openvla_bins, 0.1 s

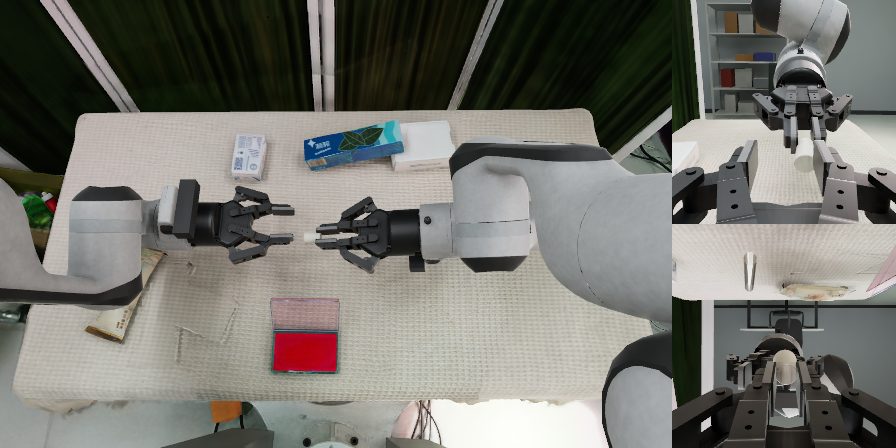R -14 21 748, -97 6 23, -3 93 -37, 14. L -89 1 748, 100 0 0, 0 93 -38, 40. Camera 859, 1 -37 -93

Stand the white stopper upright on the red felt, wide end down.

127 134 126 128 141 123 13 128 128 128 128 128 128 119
